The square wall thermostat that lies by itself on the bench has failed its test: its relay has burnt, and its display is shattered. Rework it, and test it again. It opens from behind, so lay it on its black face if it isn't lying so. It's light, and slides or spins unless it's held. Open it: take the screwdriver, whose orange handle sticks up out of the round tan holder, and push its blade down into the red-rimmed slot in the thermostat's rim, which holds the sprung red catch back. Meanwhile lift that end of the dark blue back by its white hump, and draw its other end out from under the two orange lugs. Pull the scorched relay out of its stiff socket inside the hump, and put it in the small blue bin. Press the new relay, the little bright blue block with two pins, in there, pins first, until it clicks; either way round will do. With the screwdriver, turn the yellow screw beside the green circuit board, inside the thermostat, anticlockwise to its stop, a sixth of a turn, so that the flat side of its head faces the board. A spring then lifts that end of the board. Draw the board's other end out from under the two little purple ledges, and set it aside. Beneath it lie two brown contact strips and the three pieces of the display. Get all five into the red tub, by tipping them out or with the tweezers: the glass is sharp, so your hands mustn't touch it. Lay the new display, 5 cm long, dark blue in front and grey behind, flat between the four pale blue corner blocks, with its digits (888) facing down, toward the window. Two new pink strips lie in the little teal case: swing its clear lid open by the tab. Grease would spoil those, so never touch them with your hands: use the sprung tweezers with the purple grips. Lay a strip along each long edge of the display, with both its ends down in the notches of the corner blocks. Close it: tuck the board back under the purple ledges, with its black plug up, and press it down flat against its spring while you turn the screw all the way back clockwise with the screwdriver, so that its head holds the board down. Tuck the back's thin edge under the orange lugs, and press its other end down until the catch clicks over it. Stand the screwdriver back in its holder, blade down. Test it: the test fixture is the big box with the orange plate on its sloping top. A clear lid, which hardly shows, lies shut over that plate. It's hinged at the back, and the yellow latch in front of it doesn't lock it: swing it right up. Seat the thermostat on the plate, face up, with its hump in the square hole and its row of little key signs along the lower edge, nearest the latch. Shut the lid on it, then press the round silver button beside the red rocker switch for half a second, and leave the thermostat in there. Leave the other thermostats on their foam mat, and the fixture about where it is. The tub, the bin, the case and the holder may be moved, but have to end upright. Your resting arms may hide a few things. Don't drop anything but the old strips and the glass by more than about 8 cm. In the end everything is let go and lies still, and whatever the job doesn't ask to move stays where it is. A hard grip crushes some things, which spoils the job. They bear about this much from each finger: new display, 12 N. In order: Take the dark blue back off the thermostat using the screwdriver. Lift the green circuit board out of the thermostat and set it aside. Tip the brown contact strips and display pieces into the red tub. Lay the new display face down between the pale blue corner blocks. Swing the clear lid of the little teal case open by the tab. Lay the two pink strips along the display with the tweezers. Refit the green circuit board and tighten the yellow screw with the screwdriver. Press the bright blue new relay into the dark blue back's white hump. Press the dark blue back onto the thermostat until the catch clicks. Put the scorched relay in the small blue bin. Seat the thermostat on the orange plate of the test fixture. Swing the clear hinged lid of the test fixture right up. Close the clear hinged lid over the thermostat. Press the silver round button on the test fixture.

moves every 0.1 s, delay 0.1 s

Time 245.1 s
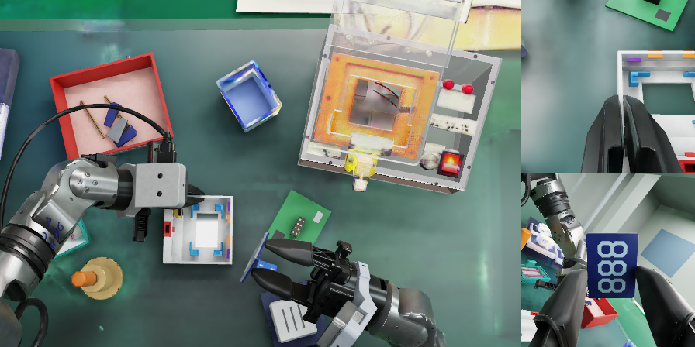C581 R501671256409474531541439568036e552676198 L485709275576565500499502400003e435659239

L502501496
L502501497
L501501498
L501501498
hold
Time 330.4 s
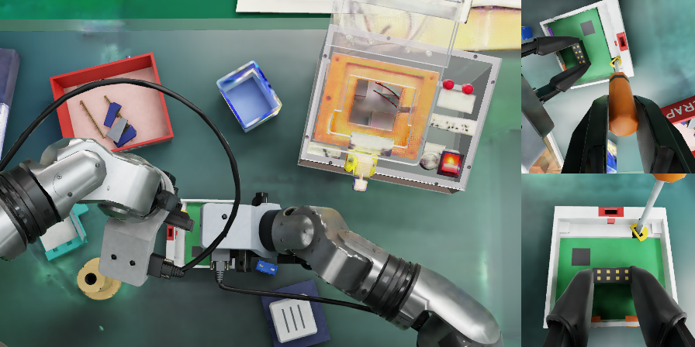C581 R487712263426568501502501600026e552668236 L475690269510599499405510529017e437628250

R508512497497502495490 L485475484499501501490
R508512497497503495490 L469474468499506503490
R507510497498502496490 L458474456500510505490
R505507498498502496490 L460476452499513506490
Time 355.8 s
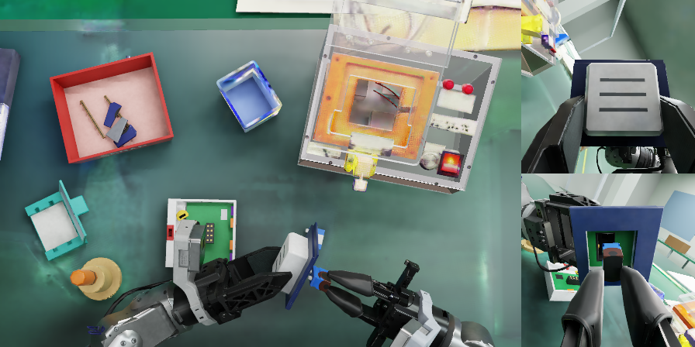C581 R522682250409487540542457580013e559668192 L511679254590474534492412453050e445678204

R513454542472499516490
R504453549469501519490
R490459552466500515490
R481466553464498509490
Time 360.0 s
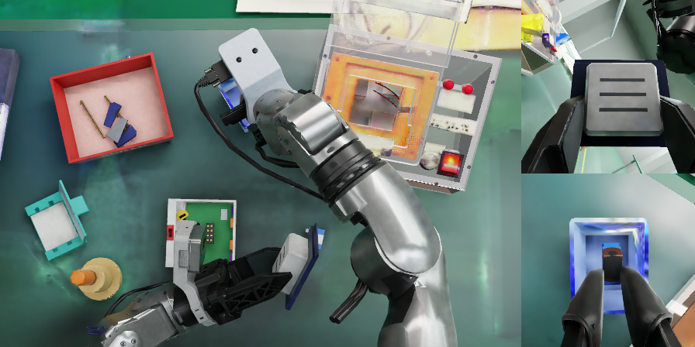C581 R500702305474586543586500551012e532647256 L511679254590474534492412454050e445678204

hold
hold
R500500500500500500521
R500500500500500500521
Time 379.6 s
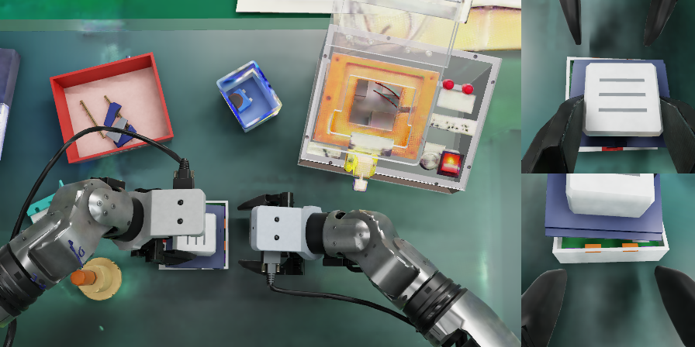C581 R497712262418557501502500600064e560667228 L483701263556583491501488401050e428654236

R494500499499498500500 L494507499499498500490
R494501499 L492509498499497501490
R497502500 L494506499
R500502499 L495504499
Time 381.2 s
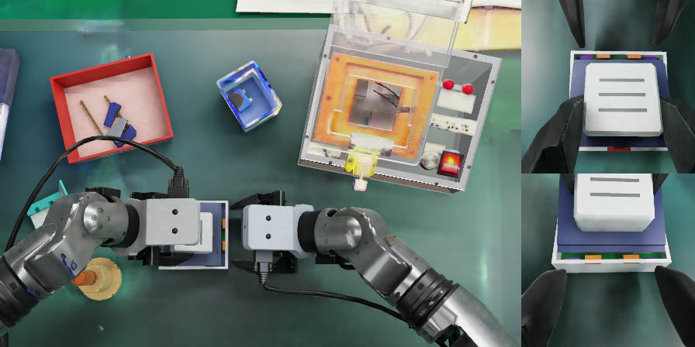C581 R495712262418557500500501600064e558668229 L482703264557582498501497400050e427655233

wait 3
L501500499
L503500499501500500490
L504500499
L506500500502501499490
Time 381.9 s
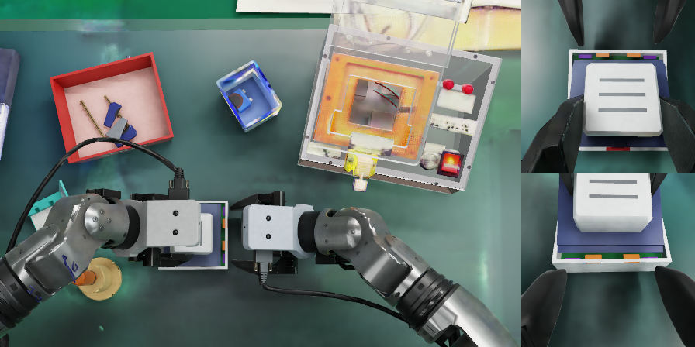C581 R495712262418557499500501600064e558668229 L482704263556583499501498400050e427655233

L506500500501502498490
L506500500501502496490
L506500499500501494490
L506499500501501494490
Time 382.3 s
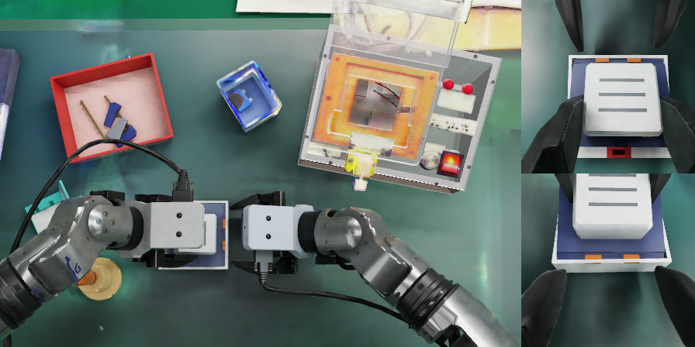C581 R495712262418557499500501600064e558668229 L483704263558582499500499400050e427656232

L504500501501501488490
L502502501501501482490
L499506499499500485490
L497509497498499492490
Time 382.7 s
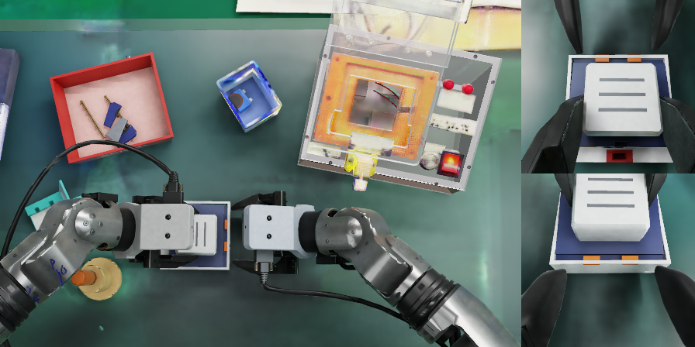C581 R495712262418557500500501600064e559668229 L483706263568574499499500400050e427658230

L495512495496498498490
L492515492495497500490
L490519490493497501490
L488522488492496502490
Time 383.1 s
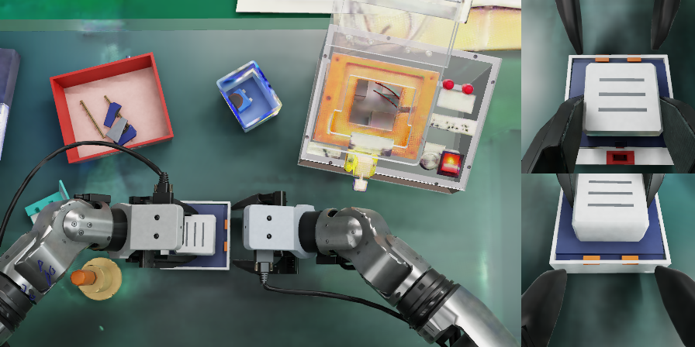C581 R495712262418557500500501600064e559668229 L483706263573568499499500400050e427659228

L488521490492497503490
L489518491493497504490
L493511495495497503490
L495506497497497502490
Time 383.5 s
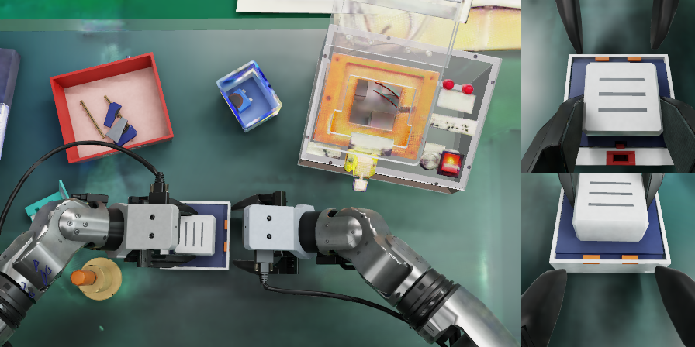C581 R495712262418557499500501600064e559668229 L483707263575566498498500400050e427660228

L498501500499498500490
L501496501500499498490
L500498501
hold
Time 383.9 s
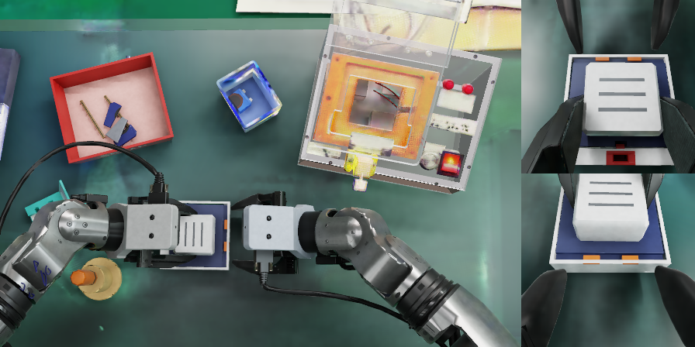C581 R495712262418557500500501600064e558668229 L483707263575566499499500400050e427660228

hold
hold
R502497500 L499499501500499499514
R505493499 L499499500500499499512
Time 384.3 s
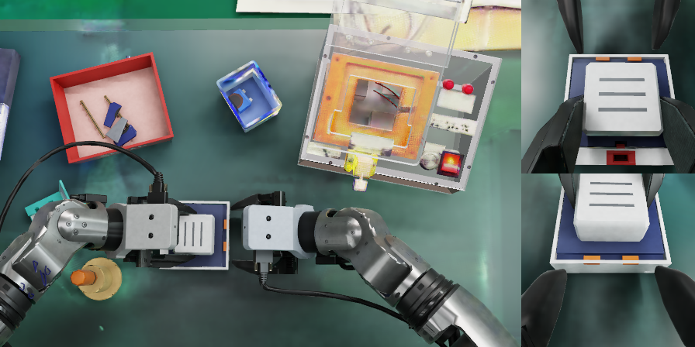C581 R495712262418557500500501600064e559668229 L483707263575566499499500400050e427660227

R505487499 L486488503500499499511
R504484500 L472476507
R489490500 L464469515
R477496500 L466468521
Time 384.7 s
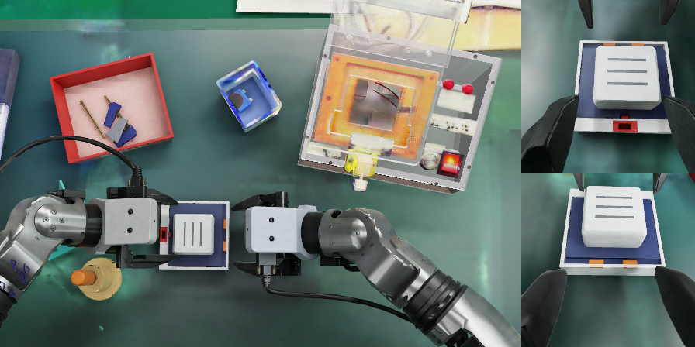C581 R495707262418557499499500600064e559667229 L476703265575567500501499400061e424657227

R471503500499502498500 L479479518
R474507500500502495500 L489489510
R481509501500501492500 L498496502
R488510501500501489500 L500496502
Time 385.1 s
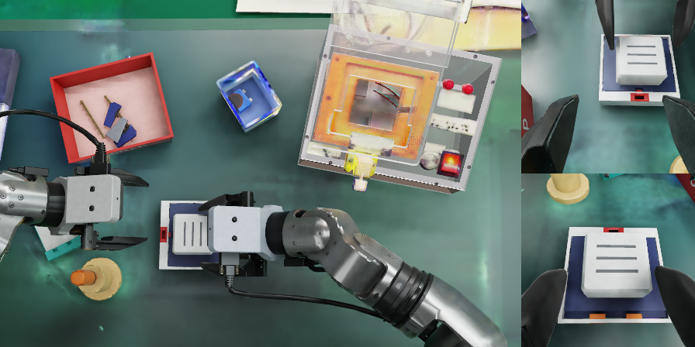C581 R484706261417556499499501600064e554669233 L469697270575566499501499400061e423653228

R497510502500502490500 L500497502
R502507501500502494500 L500497502
R503504501500501497500 L500498502
R502501501 L500498502
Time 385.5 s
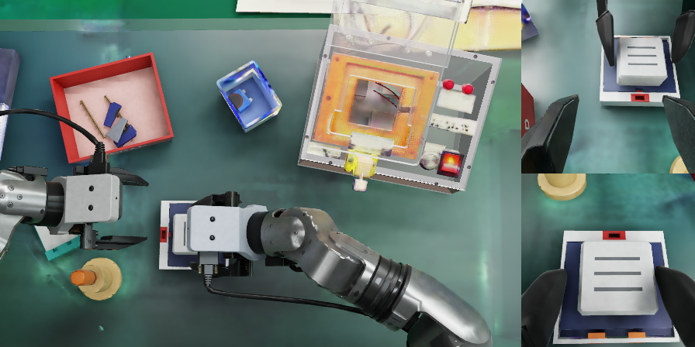C581 R482708261422563499500501600064e550669235 L469696270576565500500499400061e423653228

R502502502
R502502502
R502501502
R501501501
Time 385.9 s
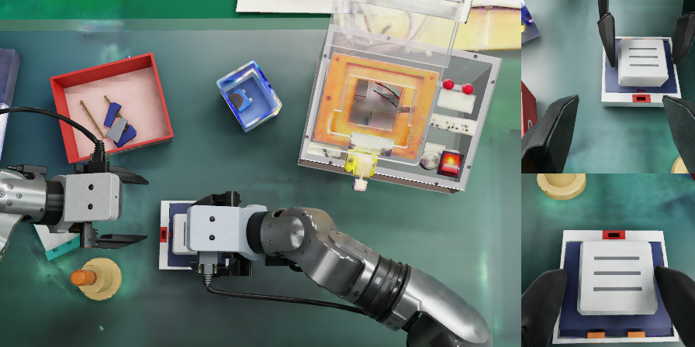C581 R482708262422563499500501600064e550669236 L469696270576565500500499400061e423653228

hold
hold
R501500501501500500460
R501500500501500500460
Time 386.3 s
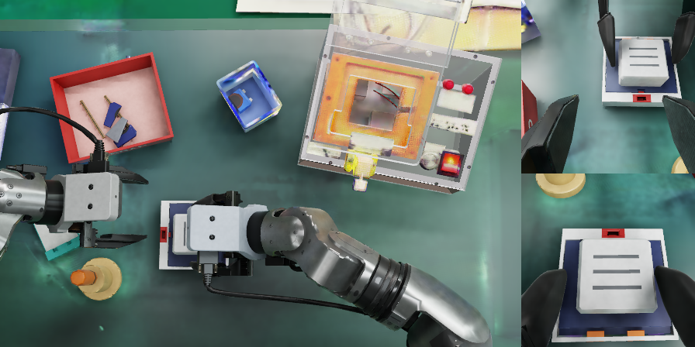C581 R482708262423564499500501600058e550669236 L469696270576565500500499400061e423653228

R500500500500500500460
R500500500500500500460
R500500499500500500460
R500500500500500500460
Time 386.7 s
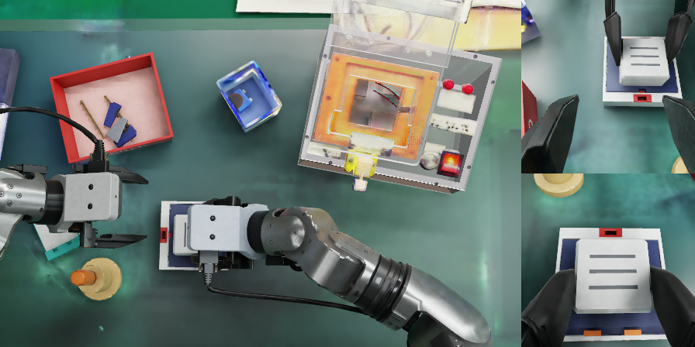C581 R482709262423564500500501600050e550669236 L469696270576565500500499400061e423653228

hold
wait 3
R500486500 L503483496496494491475
R501473500501500501490 L506466493492488482475
R509461499511502507490 L512456489490483476485
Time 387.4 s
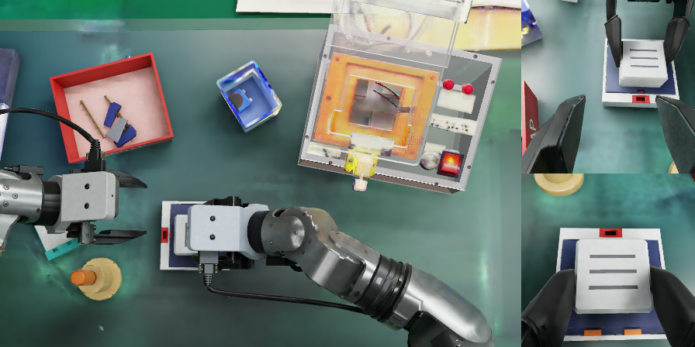C581 R483707262424565500501500600050e552668235 L469693270579562501504497400044e422652227

R513453497521502514490 L518454488490482474500
R519452497529503518490 L523457486490482473500
R516448498533501521490 L526460486490482473500
R516447499535501522490 L529466485490482473500
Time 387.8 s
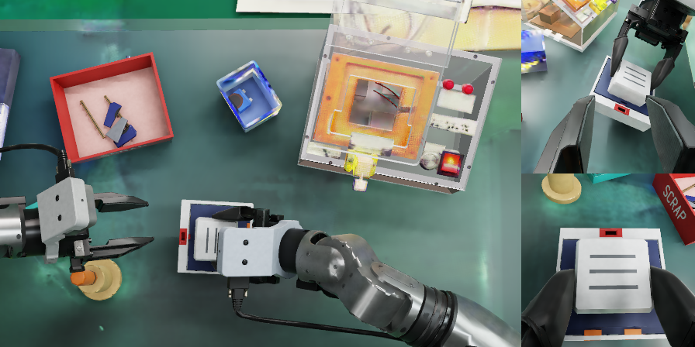C581 R491697260419556516506481598050e562665227 L473680265591538514523479405037e418648218

R517447500535501522490 L531470484491482473500
R518446499536502521490 L533478484491482473500
R520446498536502521490 L534483484490483473500
R521447496536502521490e510488469 L523491489493489483500
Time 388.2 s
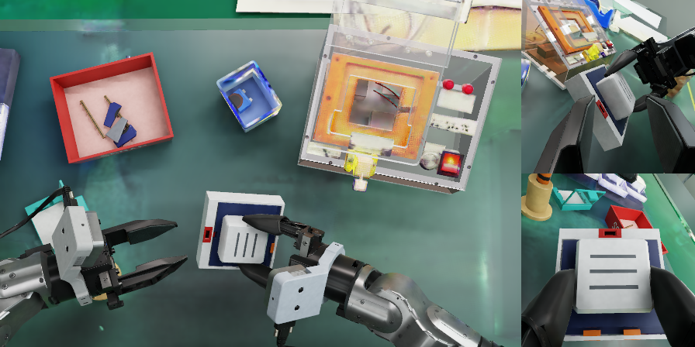C581 R499683260412530536517448584050e571659213 L483671260594512532534458416037e417649211

R522448496535501521490e505493473 L512497492496496492500e506513489
R515464498524501514490 L504501495e503505494
R507478498513499508490 L502502495
R501491498504500504490 L502503494
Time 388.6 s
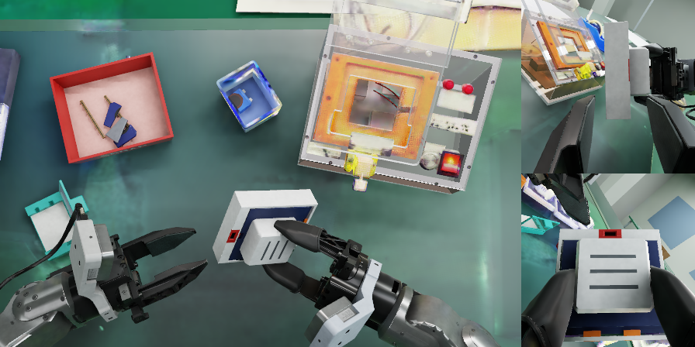C581 R505670260410501543529426561050e573656205 L487669259592503539535450421037e419654207

R501495499 L502503494
R500496499 L502502496
R500496499 L501501497
R500497499 L501501498
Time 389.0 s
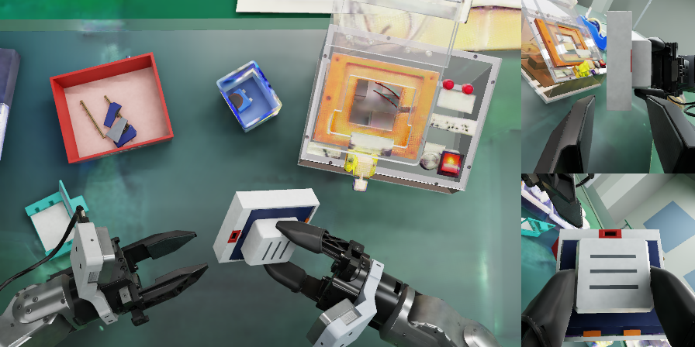C581 R505669260410499544530425559050e573656205 L487669258592503538535450420037e419654207

R500497499
R500498499
hold
hold
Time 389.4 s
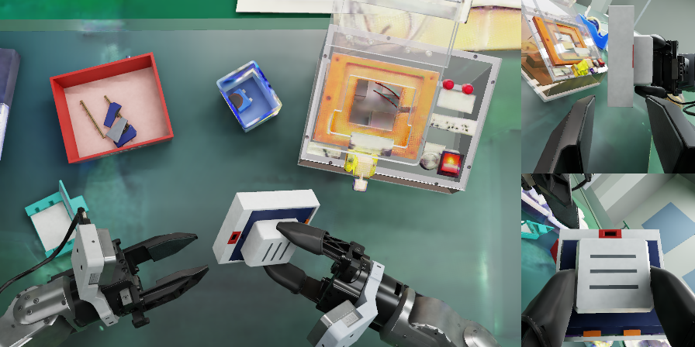C581 R505669260410498544531425559050e573656204 L487669257593503538534450421037e419654206

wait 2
L503501500
L506501500501501501500
L512501503
L515500506
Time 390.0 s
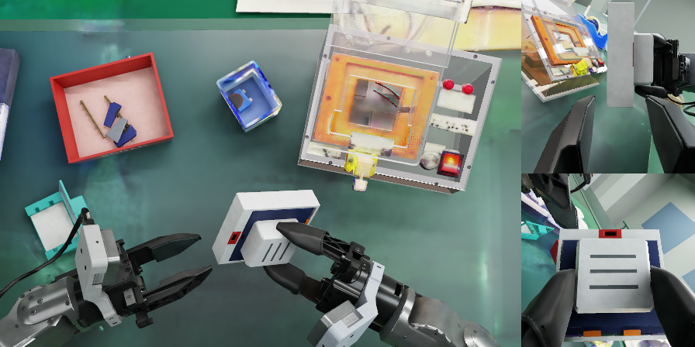C581 R505669260410497544531426559050e573656204 L488669257593503538534450420037e419655207

L514501506
L510502504
L505502502
L502501501
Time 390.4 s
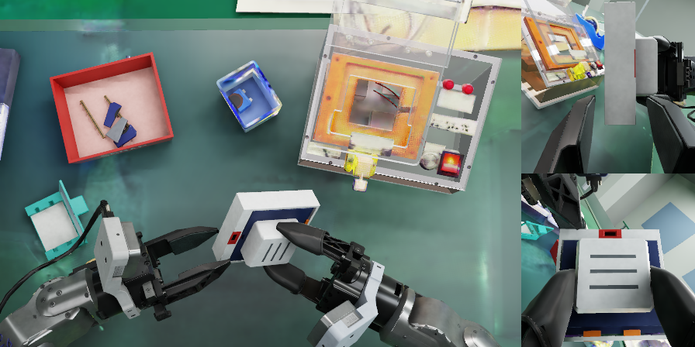C581 R505669260410497544531426559050e573656204 L493669259593503537534451420037e421658209

hold
hold
hold
L500499501500500500463
L500499501500500500463
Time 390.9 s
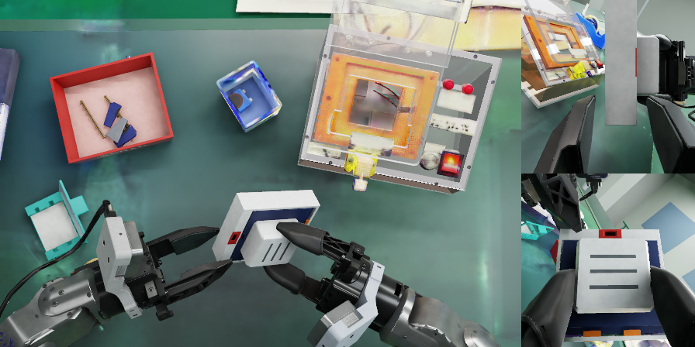C581 R505669260410497544531426559050e573656204 L493670259593504537534451420029e421659210

L500499500500500500477
L500500500500500500479
L500500500500500500478
L500500500500500500478
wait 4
R500500500500500499514
R500500500500500500511
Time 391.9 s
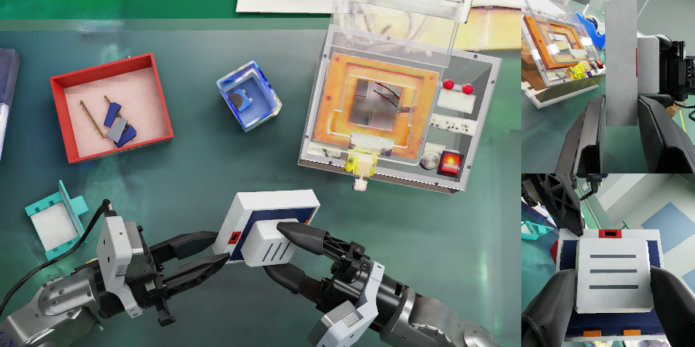C581 R505669260410497544531426559050e573656204 L493670259593504537534451420022e421659210

R500500500500500500510
R501504502 L500497500
R501504502 L500497500
R501503501 L500497500
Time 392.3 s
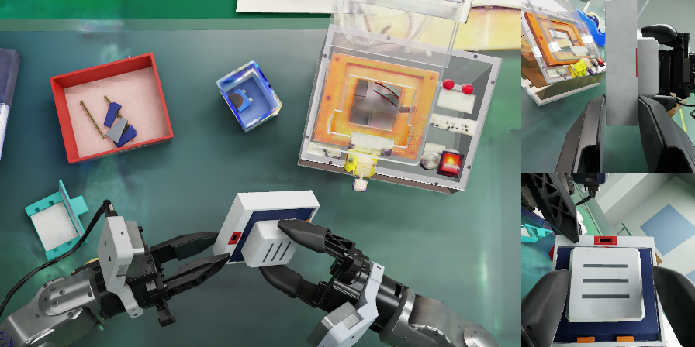C581 R505668259410496543532426559061e573656204 L493670259593505537535450420022e421658210

R512499490500500498500 L500498500
R524495480
R538496486510498495500
R545498500520496493500
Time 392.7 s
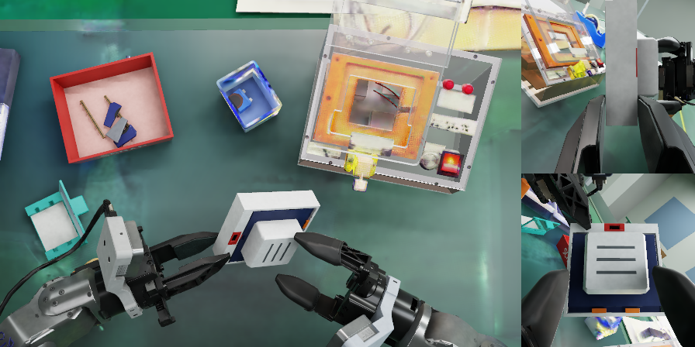C581 R510669255410500544530426560061e575651201 L493670259593505537534451420022e421658210

R551508511528497487500 L498500504511497507490
R553514512529499482500 L496502507521495514490
R550514512528503479500 L495502509529493519490
R547514512527506477500 L495501510531493520490
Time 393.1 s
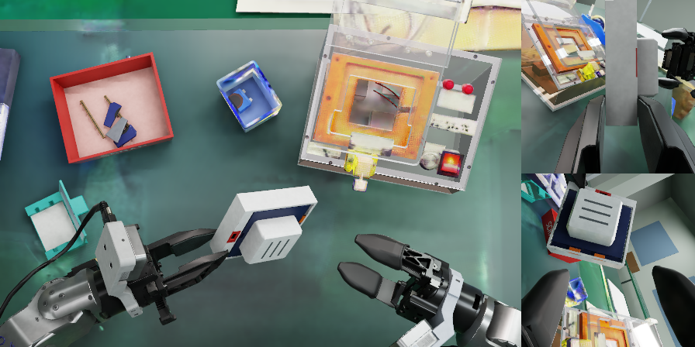C581 R527670258410500543517408535061e575650200 L492671260591508541541466415022e421658209

R542515517526510477500 L494501510532493521490
R540518521526513478500 L494500510532492521490
R537524529525517480500e485528500 L494501510532492521490
R536530535524520481500 L494500511532492520490
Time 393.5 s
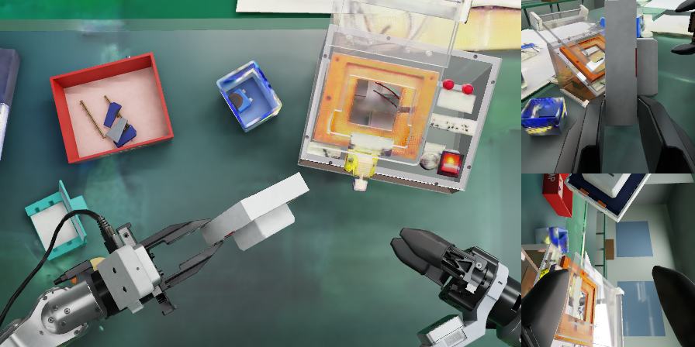C581 R540674263416506554495400504061e571657199 L491671263585511551550509414022e421659208

R533535540522521483500 L496500507521495513490
R531538541520520485500 L498501504510497507490
R519528527512513490500 L499501501502499502490
R510518511504506494500 Le502503497
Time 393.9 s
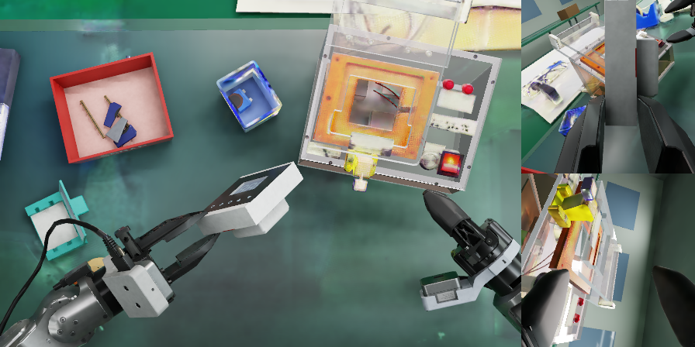C581 R551683276432502573477404481061e566666203 L490671265582510557550535421022e422659208

R504507500500501497500 Le502504497
R502502500 L499499502
L499498502
hold
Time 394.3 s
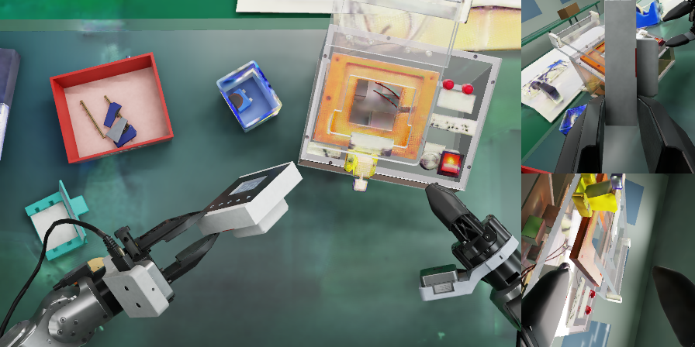C581 R552686277434503575474405481061e565667205 L490672265581511557551535421022e422660207

hold
hold
hold
hold
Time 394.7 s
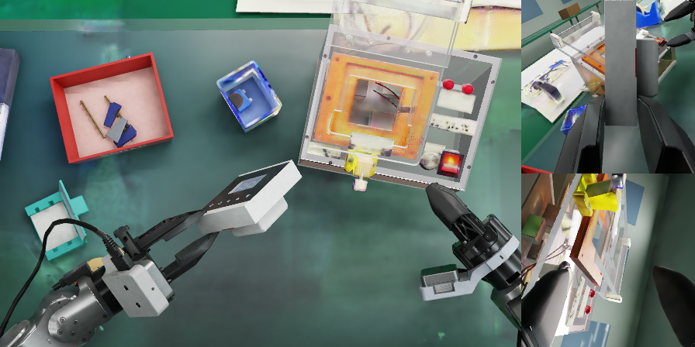C581 R553686277434503575473406481061e565667205 L489671265581511557551536422022e422660207

hold
R500503503501500500461
R500505505501501500461
R499508506500501500474
R497509505499500501494e503497506
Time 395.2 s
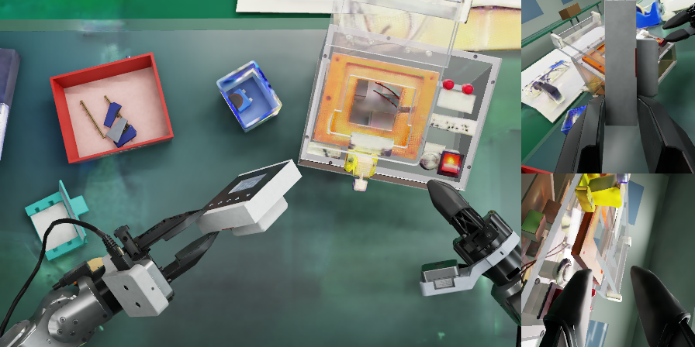C581 R553686279434503575472406480025e565667206 L490671265581510558551536422022e422660207

R497509505e504496507
R497508505
R493503507
R489499509
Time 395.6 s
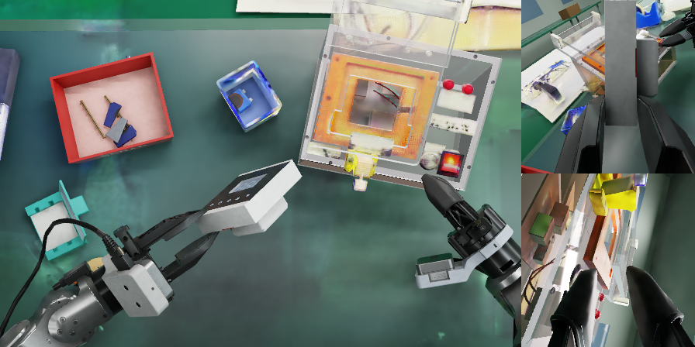C581 R552689281434504575472406480022e566667209 L490671265581510557551536422022e422660207

R486496511
R484494512
R489493506498500502500e503497500
R492492500497499503500e505495497
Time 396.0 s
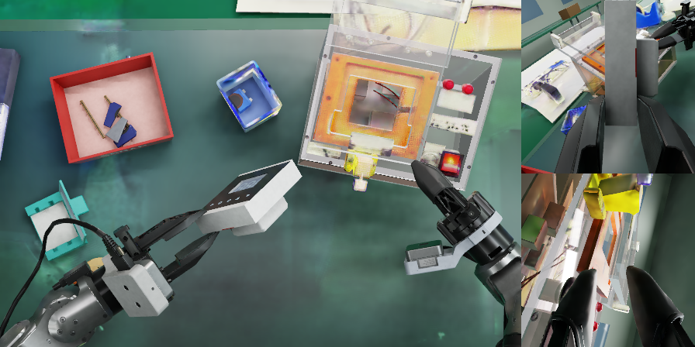C581 R549688285435504576472406481022e565668210 L490671265581510557551536422022e422660207

R496486495494498505500
R496482493492498507500
R497472491488497509500
R496464490486497511500
